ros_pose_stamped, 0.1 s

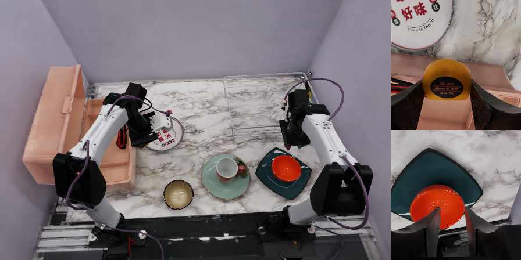R 278 -357 137, 25 -19 -95, 1 -98 20, 34. L 320 216 156, 12 -24 -96, -98 -17 -8, 60. Camera -154 17 924, 55 -1 -84, -3 -100 -1
right_pose: {position: {x: 0.2785, y: -0.3567, z: 0.1374}, orientation: {x: 0.987, y: 0.016, z: 0.125, w: 0.099}}
right_gripper: {position: 0.0336}
left_pose: {position: {x: 0.3204, y: 0.2162, z: 0.1561}, orientation: {x: 0.753, y: -0.643, z: 0.127, w: 0.053}}
left_gripper: {position: 0.0595}

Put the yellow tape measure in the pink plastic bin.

right_pose: {position: {x: 0.2784, y: -0.3566, z: 0.1374}, orientation: {x: 0.987, y: 0.016, z: 0.124, w: 0.099}}
right_gripper: {position: 0.0339}
left_pose: {position: {x: 0.3308, y: 0.2641, z: 0.1784}, orientation: {x: 0.772, y: -0.627, z: 0.105, w: 0.006}}
left_gripper: {position: 0.0186}
